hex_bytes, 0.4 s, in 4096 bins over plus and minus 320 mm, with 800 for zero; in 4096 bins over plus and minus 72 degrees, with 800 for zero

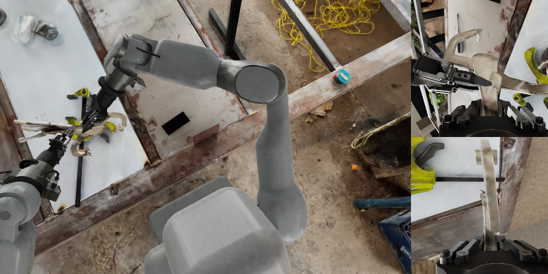R -383 834 273, -64 58 -50, 40 -30 -86, 17. L -409 819 264, 11 59 80, -51 72 -46, 29. Camera 1103, 0 96 28, 100 0 0

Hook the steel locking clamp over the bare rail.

7F68007FD8038017FCFFF7FE8088027FD8007FD5DF
